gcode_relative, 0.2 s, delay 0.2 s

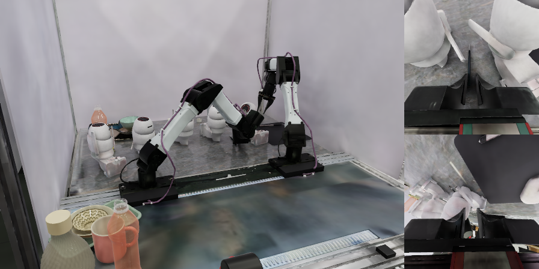R 374 -357 128, -2 34 -94, -50 -82 -29, 30. L 281 -176 19, 91 -13 -38, -15 -99 -2, 21. Camera -951 423 584, 88 -30 -37, -32 -95 0

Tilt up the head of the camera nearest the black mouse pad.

T1 G91 G1 X-22.4 Y3.8 Z-2.4 A-1.9 B2.7 C-9.3 S30.4
T2 G91 G1 X0.0 Y0.0 Z0.0 A0.0 B0.0 C0.0 S22.3
